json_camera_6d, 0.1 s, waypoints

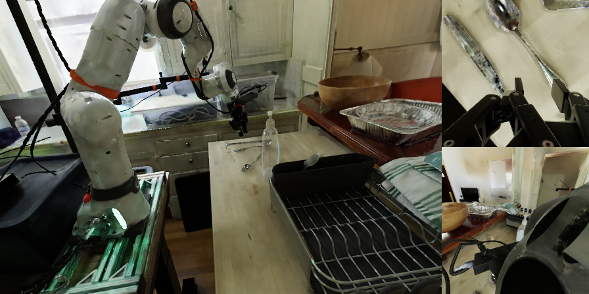R 113 -74 1097, 34 90 28, -58 43 -69, 35. Camera 514, -10 -89 -44
{"arm": {"position": [0.113, -0.074, 1.097], "rotation": [0.740, -0.073, -0.668, -0.580, 0.433, -0.690], "gripper": 0.035}}

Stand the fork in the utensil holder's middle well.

{"arm": {"position": [0.117, -0.074, 1.087], "rotation": [0.635, 0.007, -0.773, -0.719, 0.372, -0.587], "gripper": 0.035}}
